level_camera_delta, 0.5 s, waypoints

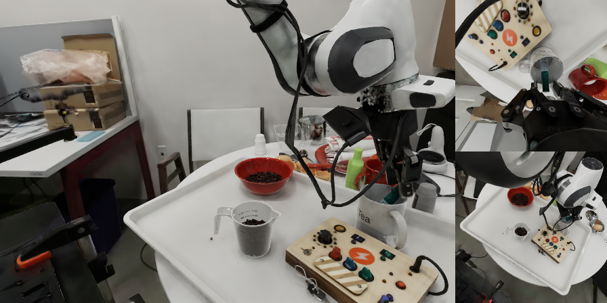R 313 285 448, 25 97 -3, 9 1 100, 46. Camera 403, -3 39 92, 100 7 0

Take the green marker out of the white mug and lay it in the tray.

R501495501501499500455
